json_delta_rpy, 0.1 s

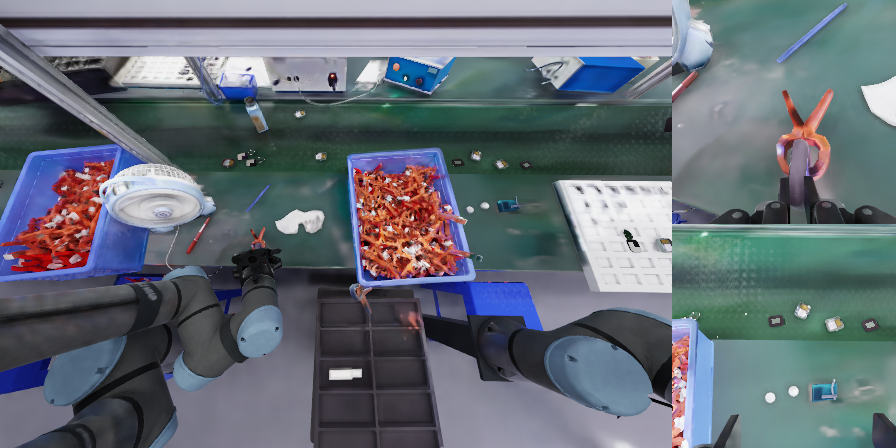R 371 -537 437, 49 -1 -87, 1 -100 2, 88. L 244 261 52, 61 40 -69, 31 -91 -26, 13. Camera 117 2 648, 37 1 -93, 2 -100 -1

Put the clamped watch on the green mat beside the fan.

{"left": {"grip": 0.00}}
